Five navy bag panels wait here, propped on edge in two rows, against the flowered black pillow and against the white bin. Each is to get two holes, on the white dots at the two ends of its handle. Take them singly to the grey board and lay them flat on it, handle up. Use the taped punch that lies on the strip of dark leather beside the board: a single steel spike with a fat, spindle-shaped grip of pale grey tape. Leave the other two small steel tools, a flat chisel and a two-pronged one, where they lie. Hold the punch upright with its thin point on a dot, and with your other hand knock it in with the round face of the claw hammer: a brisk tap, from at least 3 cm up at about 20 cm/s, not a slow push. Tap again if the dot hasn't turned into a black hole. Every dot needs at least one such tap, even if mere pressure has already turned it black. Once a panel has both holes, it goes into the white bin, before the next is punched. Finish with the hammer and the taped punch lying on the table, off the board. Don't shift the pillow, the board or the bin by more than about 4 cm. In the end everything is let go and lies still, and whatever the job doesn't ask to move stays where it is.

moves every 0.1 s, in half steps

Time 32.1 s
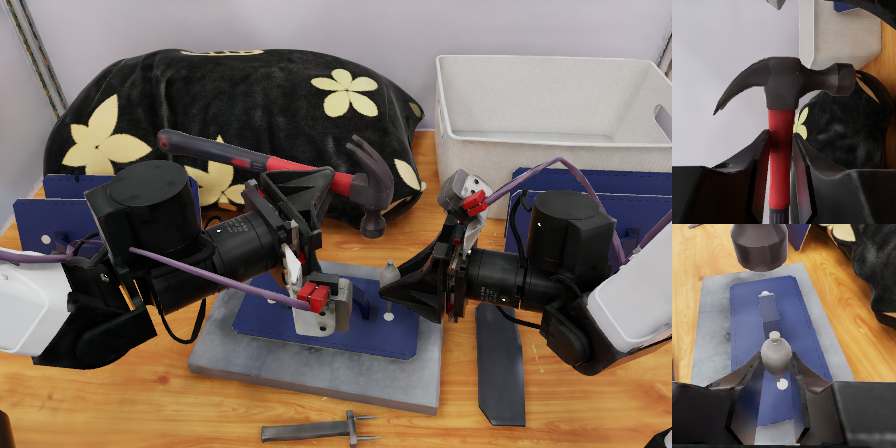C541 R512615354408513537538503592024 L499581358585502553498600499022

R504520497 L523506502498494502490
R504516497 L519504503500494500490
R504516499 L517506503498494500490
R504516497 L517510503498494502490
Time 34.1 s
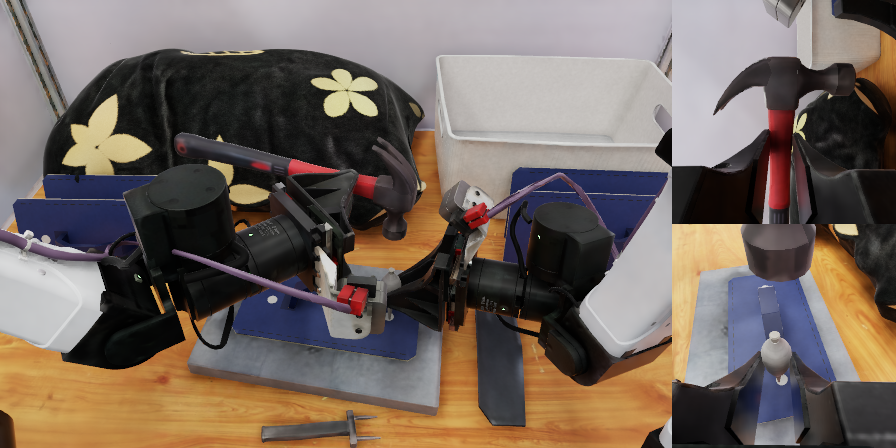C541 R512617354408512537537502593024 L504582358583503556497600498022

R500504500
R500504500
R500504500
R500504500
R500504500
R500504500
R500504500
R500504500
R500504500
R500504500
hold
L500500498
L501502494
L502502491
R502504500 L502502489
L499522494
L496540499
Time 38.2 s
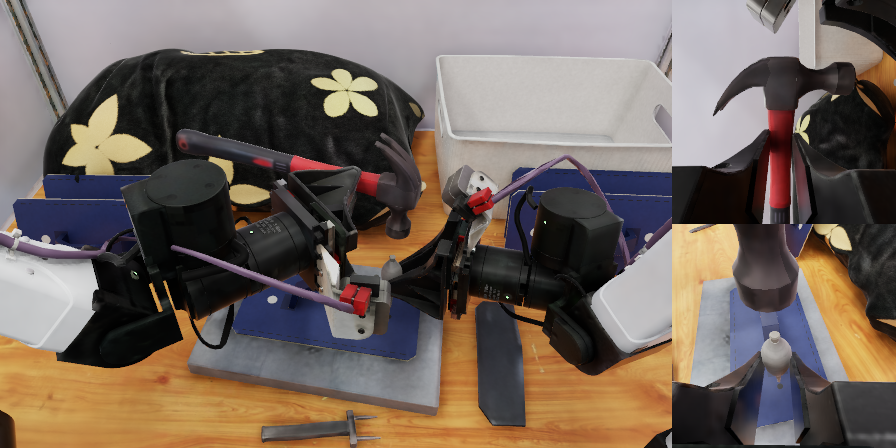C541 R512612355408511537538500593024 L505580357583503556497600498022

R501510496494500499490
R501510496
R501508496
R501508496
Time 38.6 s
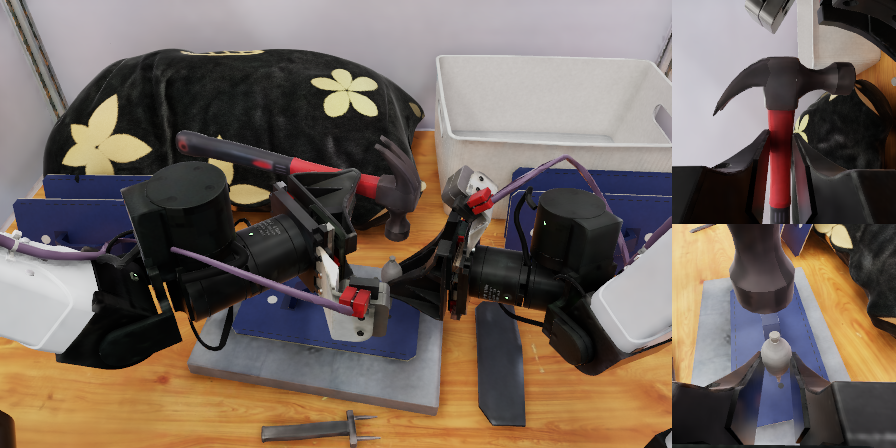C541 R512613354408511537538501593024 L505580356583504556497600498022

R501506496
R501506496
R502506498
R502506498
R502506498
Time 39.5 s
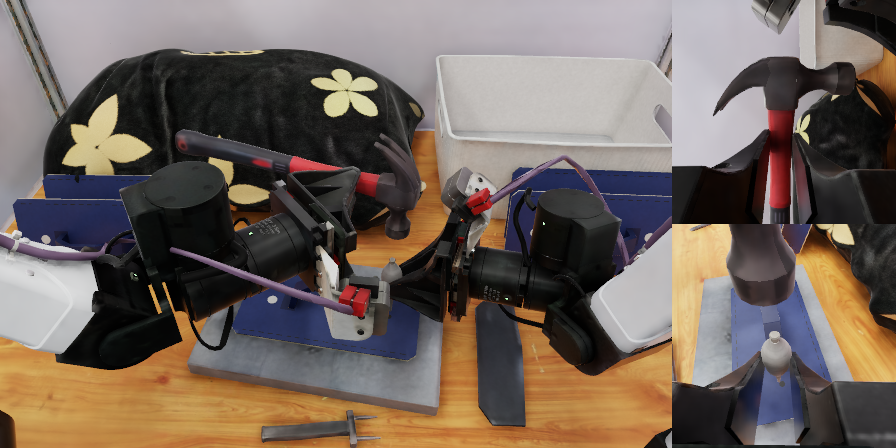C541 R513613354408512537538502593024 L505580356583503556497600499022

R492494487500510498490 L493500503
R479484475500522500490 L481498506498502500490
R469472467502534502490 L469496508500504500490
R457470477504546501490 L452494513498508500490
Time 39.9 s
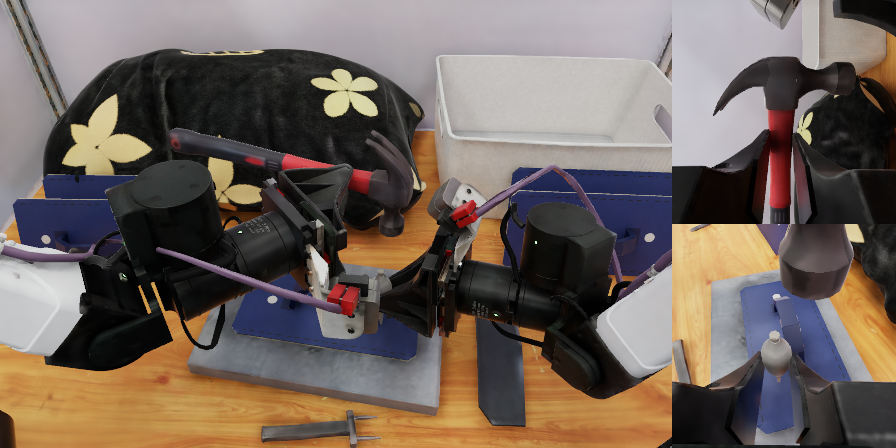C541 R508612348410513541542502591024 L502578357583501556499600500022

R455474496502558502490 L437500520496510503490
R454486527500568500490 L428510519495516505490
R456492547498574500490 L426518516493520507490
R474486558502564502490 L456528504492522510490
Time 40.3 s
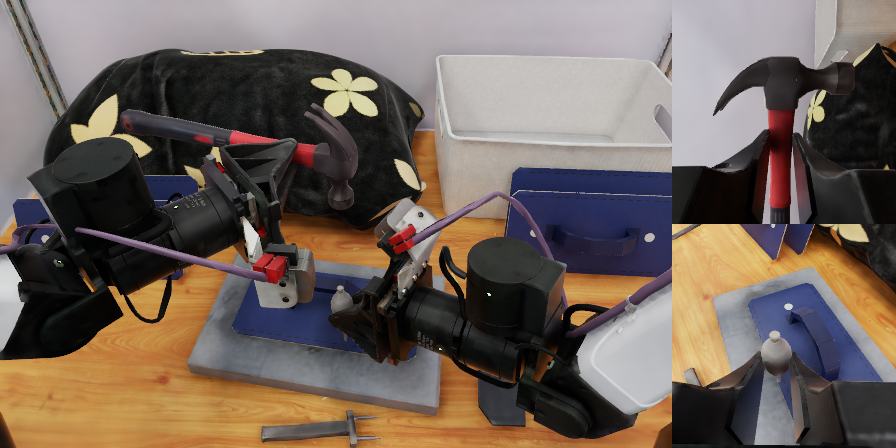C541 R497613344420517558559501581024 L487574362583496556502600503022

R469476563505564505490 L464536501490524510490
R462470556507564507490 L463540499490526510490
R440470552508566509490 L451546501488528510490
R431470543506566509490 L438544507489524508490
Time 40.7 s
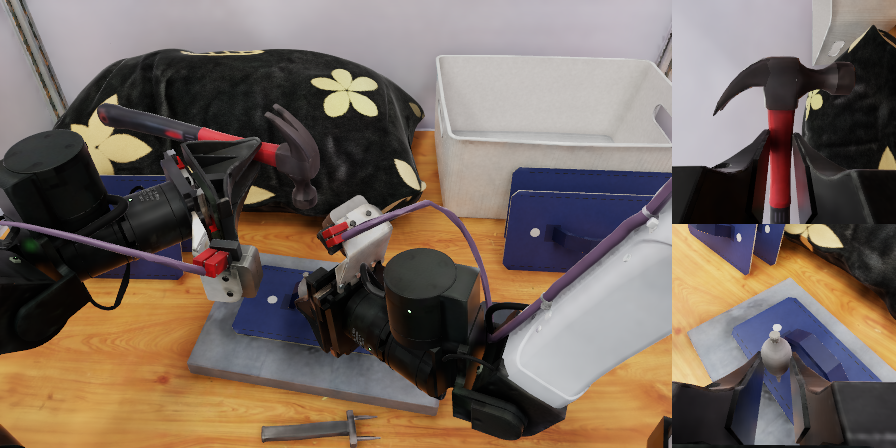C541 R487612349436516575576498565024 L477575365585498552501600503022

R448478550506562509490 L452540503489524506490
R466484555503556507490 L470540493489526506490
R484490548503544506490 L487534486489526504490
R492496542503534504490 L495528487490522502490
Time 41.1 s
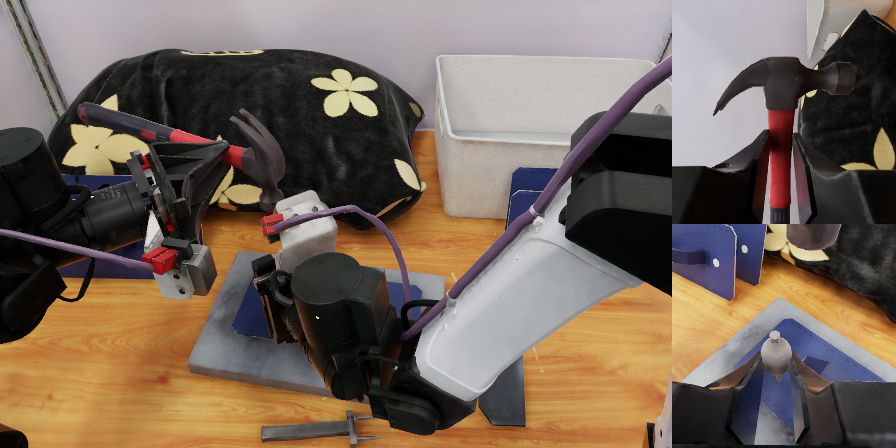C541 R479612355454514587588498547024 L470577366588499547500600502022

R494496536503524504490 L496526491490518502490
R492496534503518504490 L495530495488514502490
R491494528503512506490 L494534499487510505490
R493492528503512506490 L494538501485508505490
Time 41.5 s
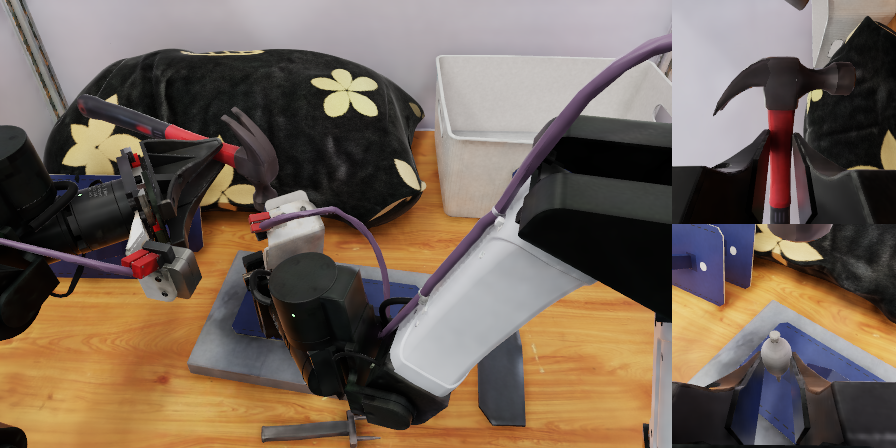C541 R477614358459515590591497542024 L469576365590497543501600505022

R495488525503510506490 L496540503482506503490
R493486526503510507490 L497540505482506503490
R491486526503508507490 L495540505482504503490
R491488526503508506490 L493542507482504503490
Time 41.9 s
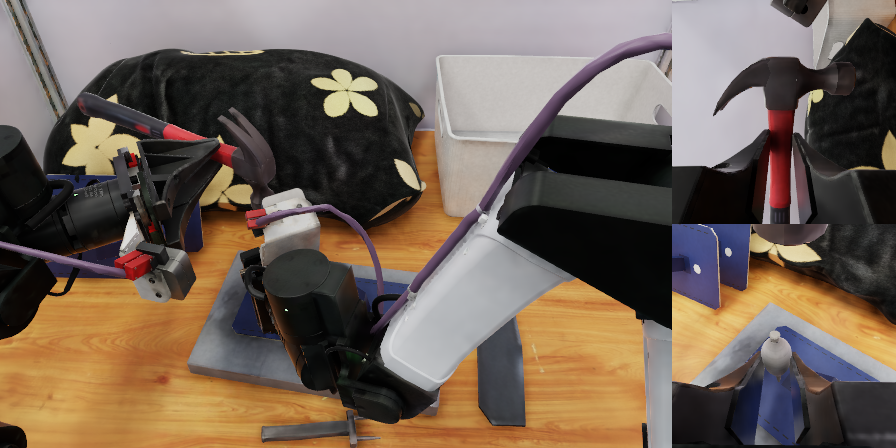C541 R477615361460515591591497540024 L468576365591497541501600506022

R494486521503508506490 L495542507482504503490
R495484515503506506490 L497542507480504504490
R496484511503506506490 L499542506480502504490
R496484511503506506490 L499542506480502504490
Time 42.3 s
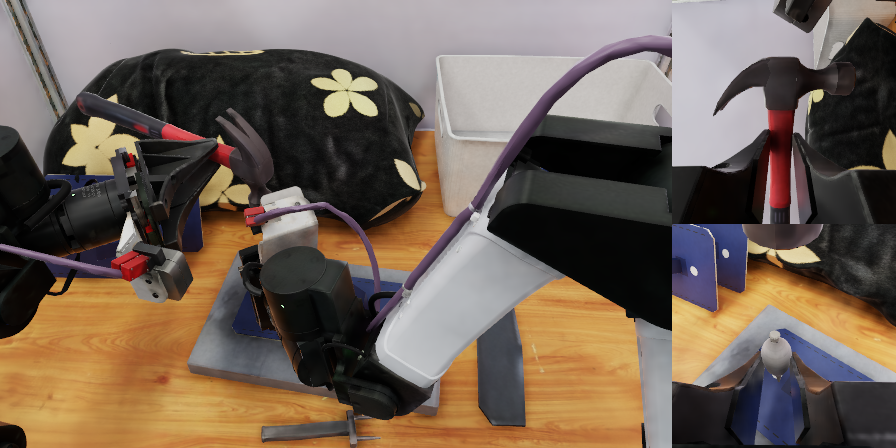C541 R476615362461515591592497540024 L468576365591497541501600506022

R496484511503506506490 L499542506480502504490
R496484511503506506490 L499540506480502504490
R498486509503506506490 L499532504484500503490
R501492506 L500522500488500502490
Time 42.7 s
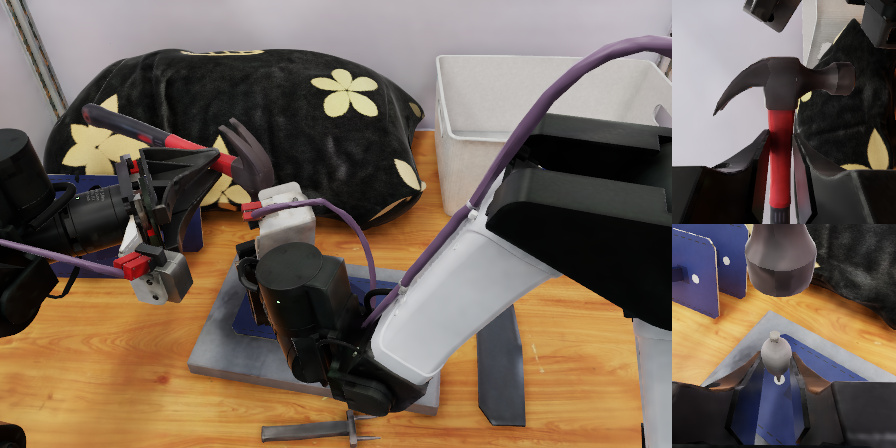C541 R476614363462513592592498538024 L467580366591500541500600500022

R503496504 L502512498492500501490
R500496502 L502506498
R498494502
R498494502 L502494500
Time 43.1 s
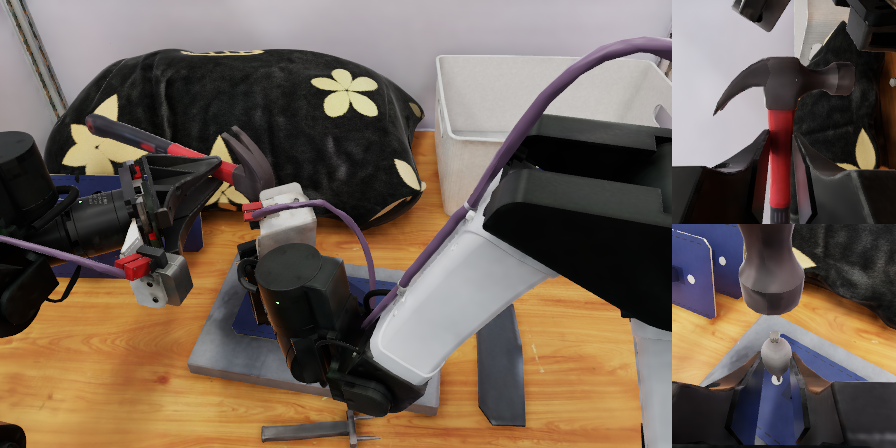C541 R476614363464513592593498537024 L467582366591503541499600496022

R498494500 L502492500
R498496500 L500492500
L500492500
L500492500
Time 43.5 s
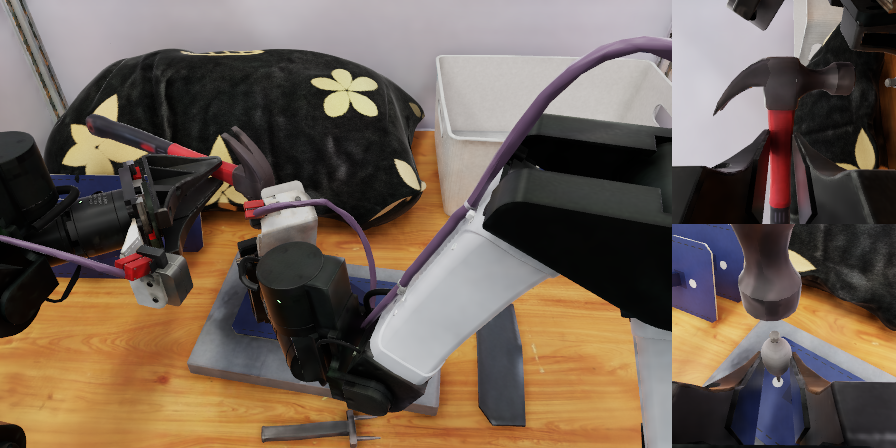C541 R476613363464512592593499537024 L467582366591503541499600496022

L500492500
L498492500
L498492502
L500494500
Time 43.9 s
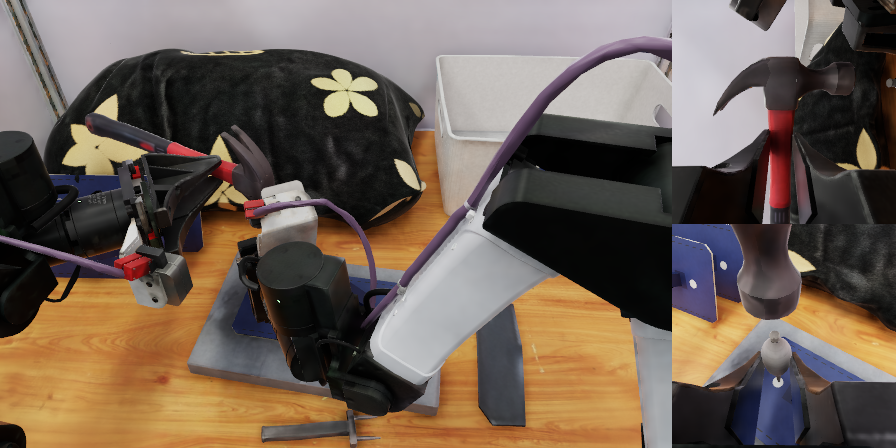C541 R476613363464512592593499537024 L467582366591502541499600496022

L500496500
L498496502
R498504500 L498496502
R498506500 L497498505
R496512501 L497500505
R496516503 L495500507
R496512503 L495502507
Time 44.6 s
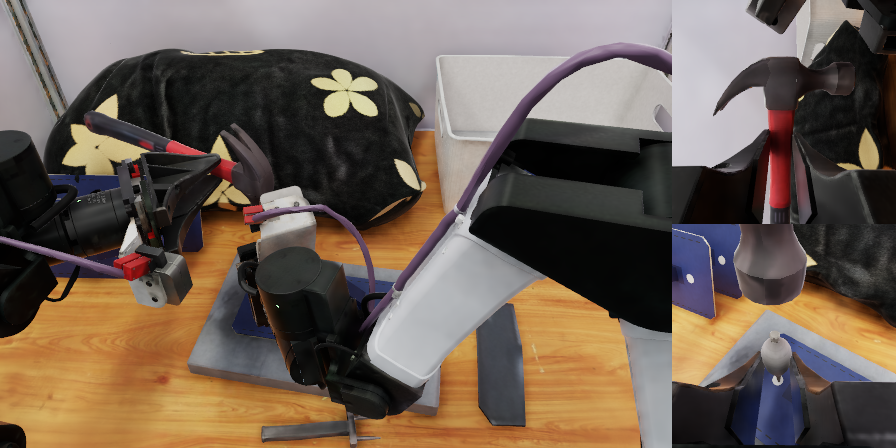C541 R476616363464513592593498537024 L467581366591502541499600497022

R496512503 L495504507
R496510503 L495508507
R496508503 L497510507
R496506501 L497510507
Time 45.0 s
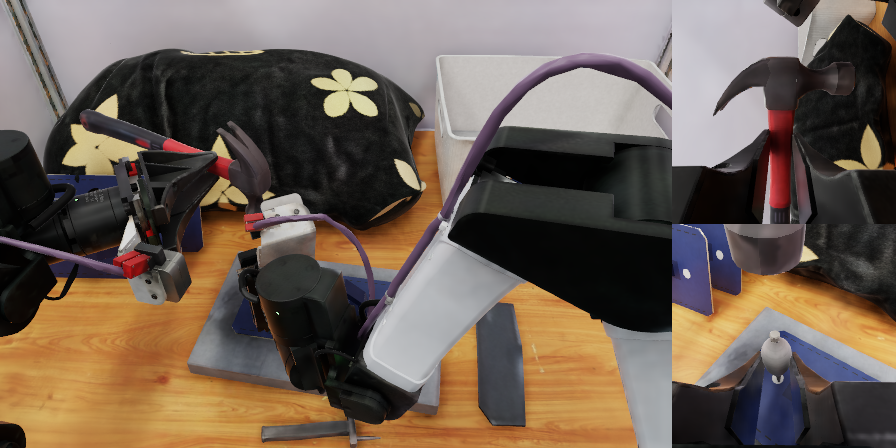C541 R476618364464512592593499537024 L466581367591501542499600498022

R498506500 L499510504
R498506500 L500508502
R500506500 L500506500
R500506500 L500506500
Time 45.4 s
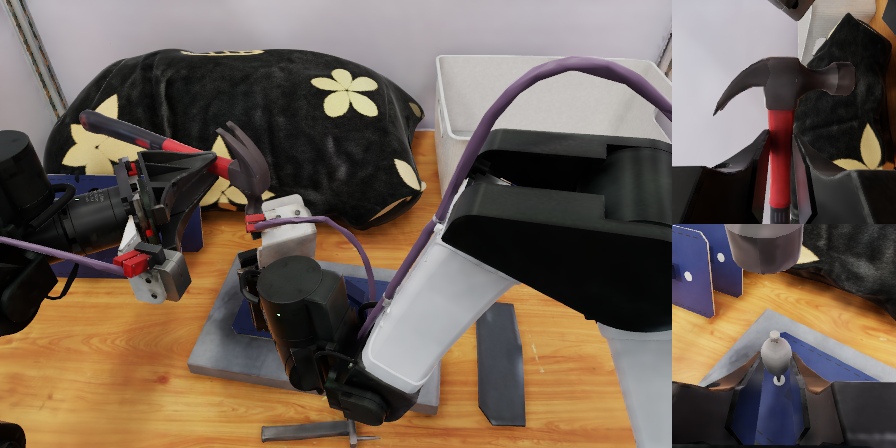C541 R475618364464511592593500537024 L466582367591501542500600498022

R500506498 L500508500
R500506498 L500508500
R500506500 L502506500
R500506500
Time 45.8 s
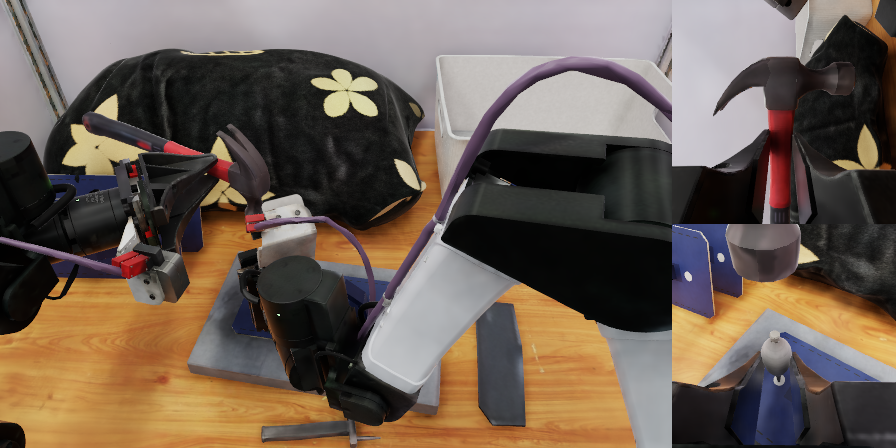C541 R475618364464511592593500537024 L466583368591502541499600497022

R500506498
R500506498
R500506498
R502506500
R502504500
R502504500
R502504500
R502504500
R502504500
R502504500
R502504500
R502504500
R502504500
R502504500
R502504500
R502504500
R502504500
R502504500
R502504500 L502520500
R502504500 L502538498
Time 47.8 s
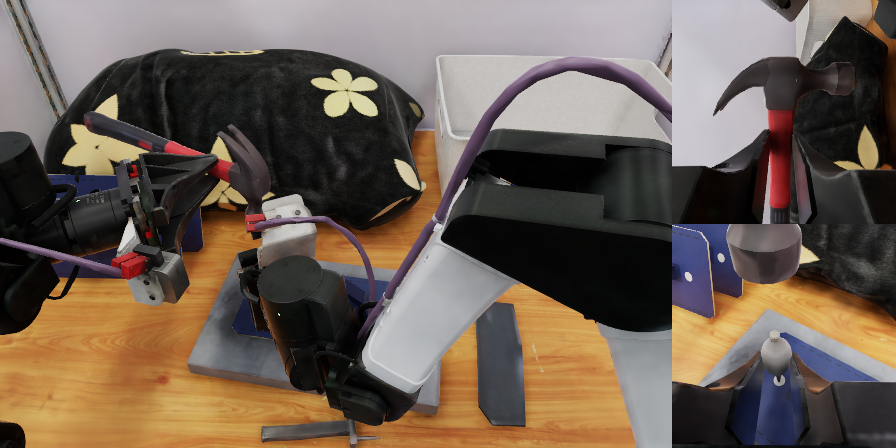C541 R475618364464511592593500537024 L466584368591502540499600497022

R502504500 L502566498
R502504500 L501580496
R502504500 L502576498508500499490
R502504500 L502504498516500497490
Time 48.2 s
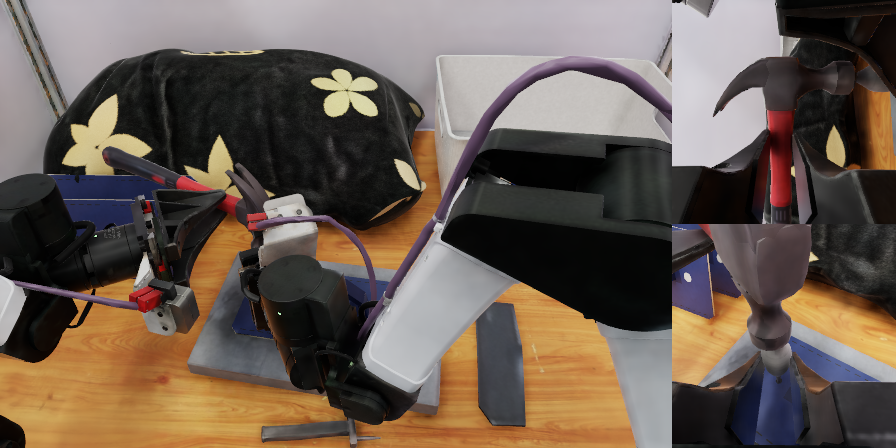C541 R475618364464511593593501536024 L466595368592502540499600497022

R502504498 L499470494508500499490
R499502496 L497454493
R499504496 L499452494
R499484496 L502438502
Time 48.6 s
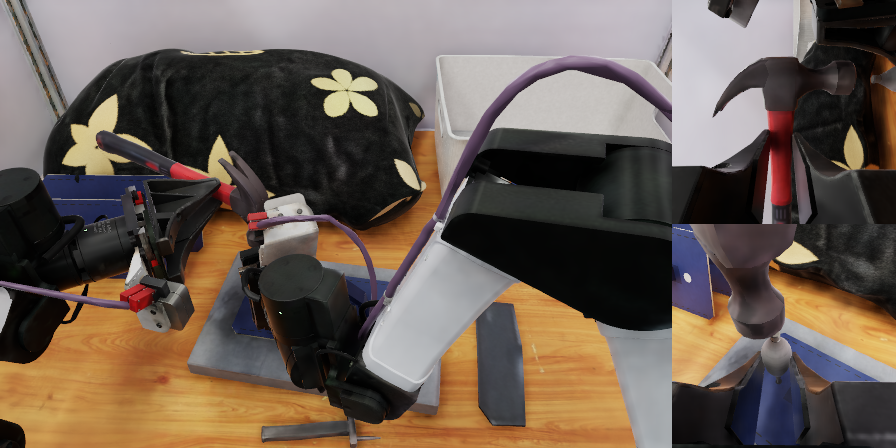C541 R475618364464511592593501537024 L466589366591500540500600500022

R499466496 L503424507492500501490
R499466496 L503436507494500501490
R502468498 L501454506
R498468500 L501492506492500501490
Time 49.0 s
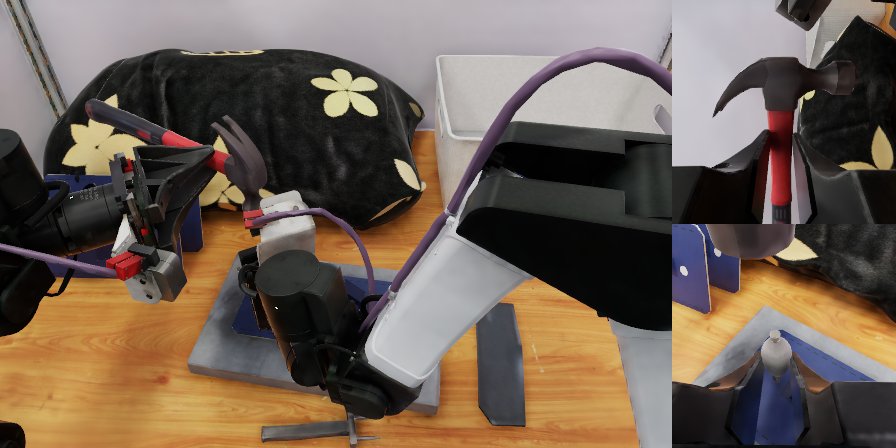C541 R476618364464514592593497537024 L466580367592499540500600501022

R496468501503500506490 L503510506488500502490
R496468501503500507490 L503500506494500501490
R496468501503500507490 L503492506
R496468501503500507490 L501488506
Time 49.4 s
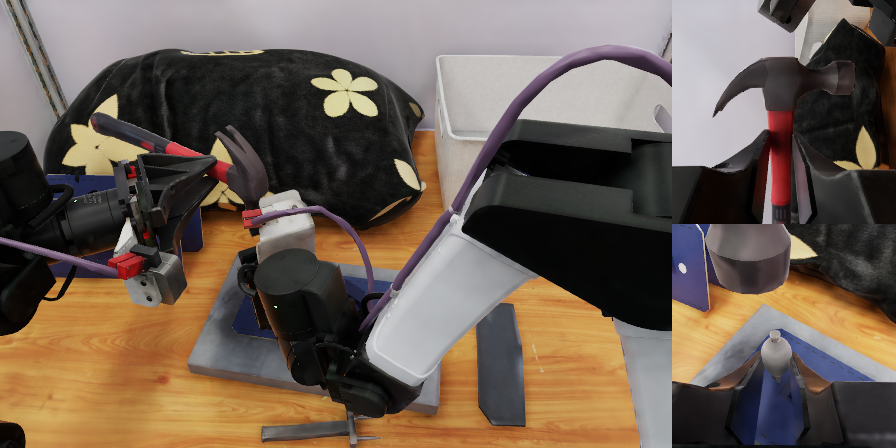C541 R476618364464516592593496537024 L466582367592502540499600496022

R494468501504500509490 L501484506
R492470501504500511490 L501486504
R493472503504500511490 L500490502
R494478503504500509490
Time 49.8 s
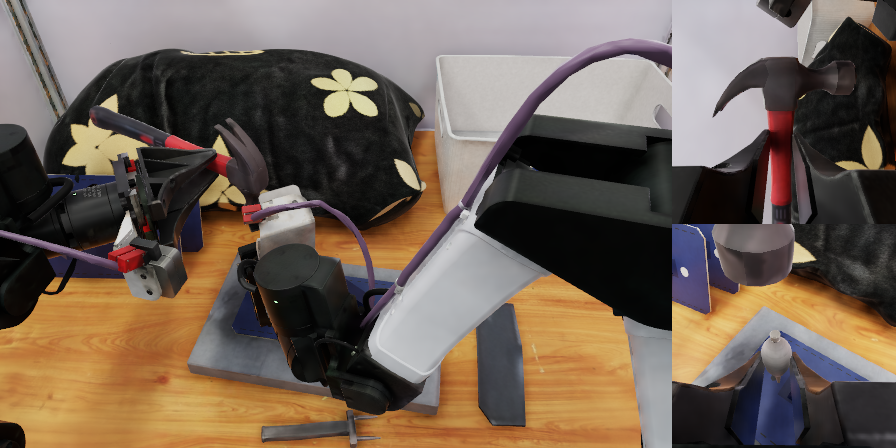C541 R476616364464515592593496537024 L466581367591502540500600497022

R494482503504500509490
R494484503503500507490
R494488503501500506490
R496492503
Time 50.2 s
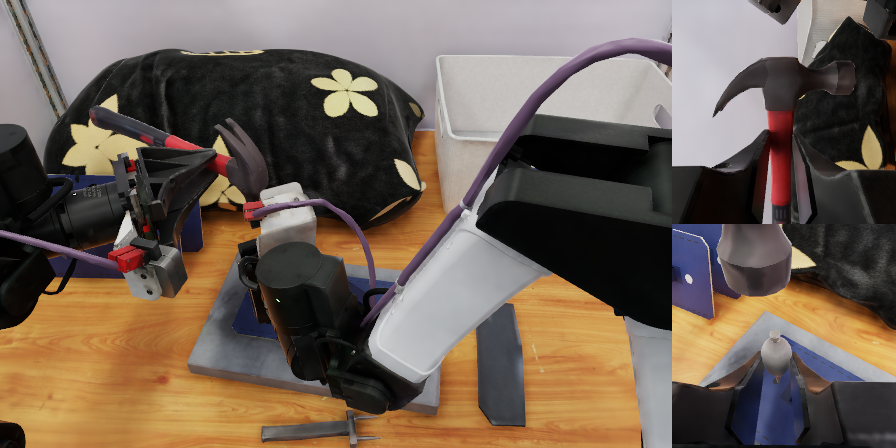C541 R476615364463513592593498537024 L466581367591502541500600497022

R496494501
R496496501
hold
hold
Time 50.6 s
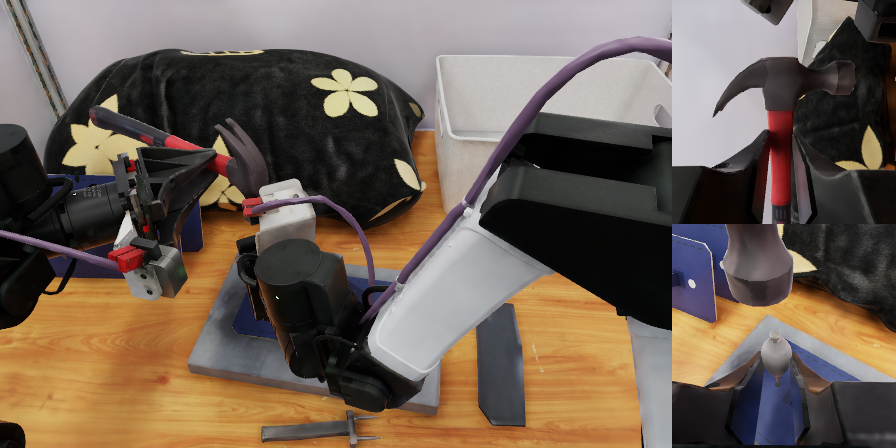C541 R476614364463513592593499537024 L466581367591502541500600497022

R500504498
R502504498
R502504498
R502504500
R502504500
R502506500
R502506498
R504500491 L494498499
R505492485 L488498500500496500490
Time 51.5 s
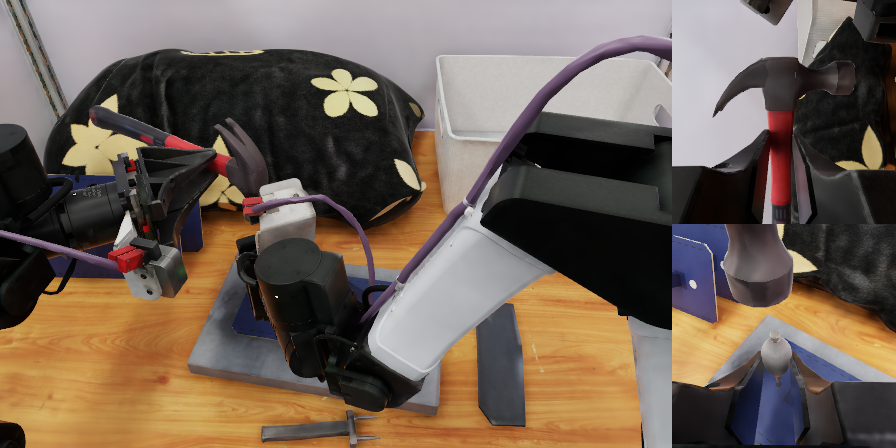C541 R475613364463513592593499537024 L466580367591501541500600497022

R513476469495500497490 L471498499500492500490
R519464452493500493490 L457500500498488500490
R532464441488500490490 L439508501496484501490
R543474437485500485490 L434518496494484501490
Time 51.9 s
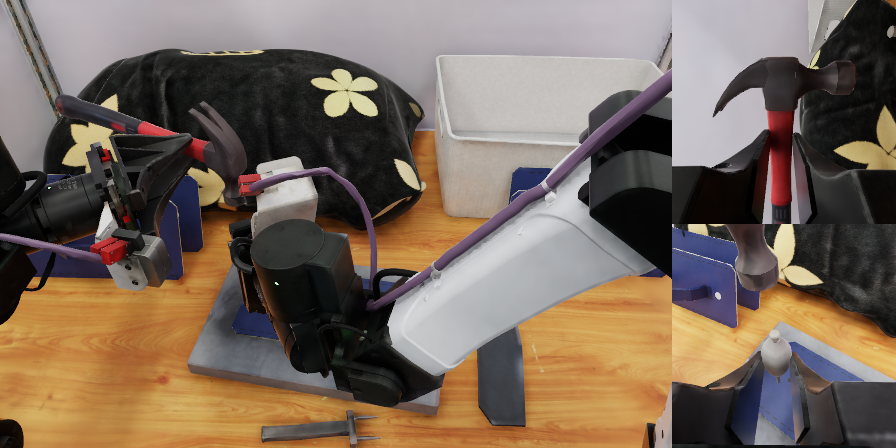C541 R475602357460512591591503540024 L459576369587499548500600503022

R562508452477500474490 L433528492490486500490
R577536463467500463490 L435538488486486501490
R591564477459496455490 L437546487484488499490
R598578480452492452490 L439552487482488499490
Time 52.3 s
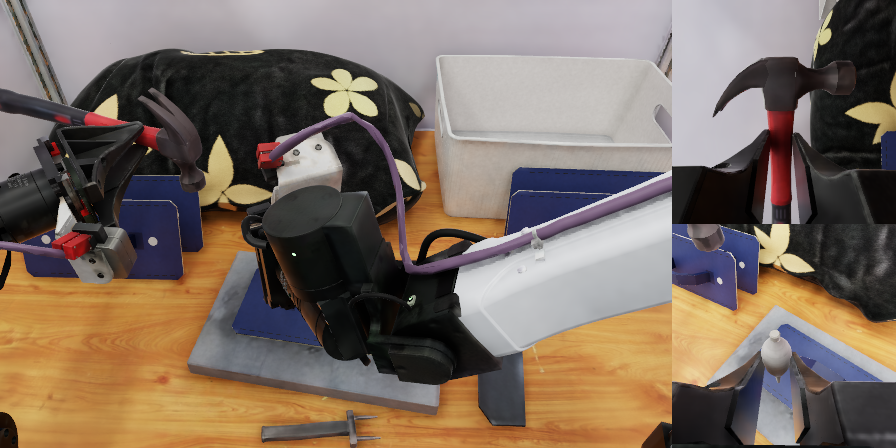C541 R483597352459526587591502542024 L446573369581497558499600506022

R601582487448490451490 L439554489481488497490
R601582483444488451490 L439554489479488496490
R594576478445486453490 L439552489481488495490
R589564475443484458490 L439550489480488493490
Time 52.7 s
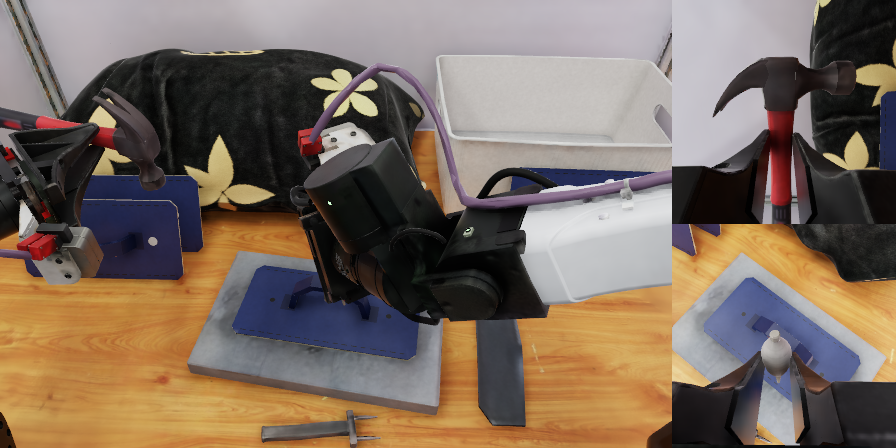C541 R496603352463549579589496545024 L436573369575497566498600506022

R589558475443484458490 L445550490480490493490
R591554473444482460490 L451550491480492492490
R590550471446480459490 L468550490480496492490
R592550469446478459490 L480550492480498492490
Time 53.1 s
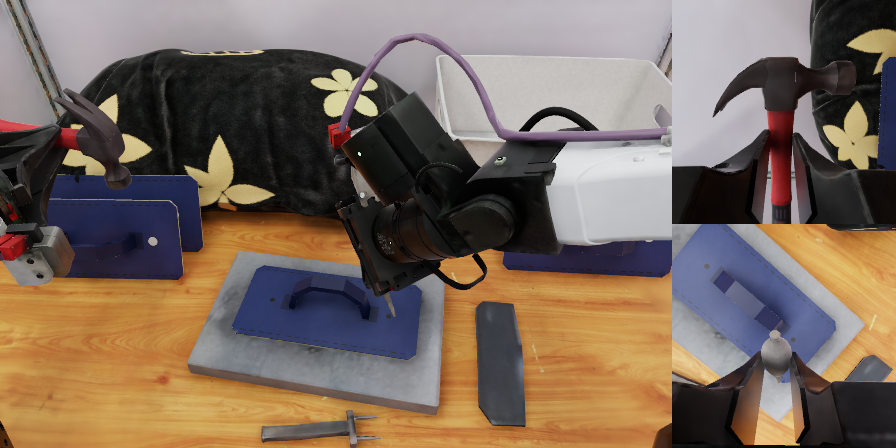C541 R510608351470574560587495550024 L426573368569498573497600506022

R592544469446478459490 L495548493480502490490
R592544469446478459490 L501548494482504489490
R592548469443476458490 L501544496482504491490
R593556466439476456490 L501544496484502491490
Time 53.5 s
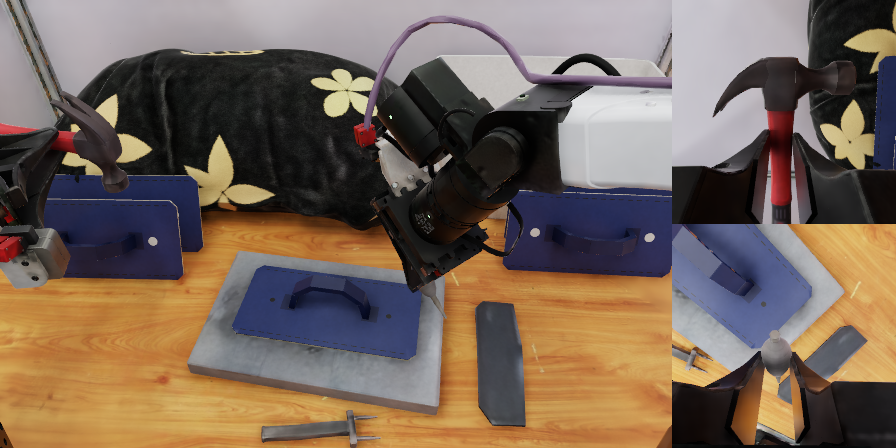C541 R523609351478588542583494555024 L426573368569498572497600505022

R593560464439476458490 L502544498484502491490
R593560462442478462490 L500544498484502491490
R586570458447478465490 L500542498484502491490
R579578457449478469490 L500534498486500492490
